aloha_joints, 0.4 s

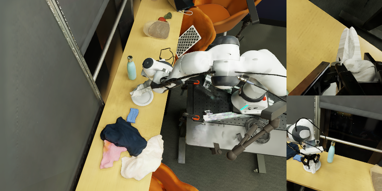R joints 28 50 -33 -111 20 139 -47, 535 -88 155, -24 -20 -95, -54 84 -4, 39. Camera 520 635 1394, 9 -44 -89, -99 -17 -1
[0.492, 0.870, -0.570, -1.930, 0.353, 2.421, -0.824, 0.44]

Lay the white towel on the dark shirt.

[0.666, 0.820, -0.557, -1.883, 0.464, 2.282, -0.424, 0.00]
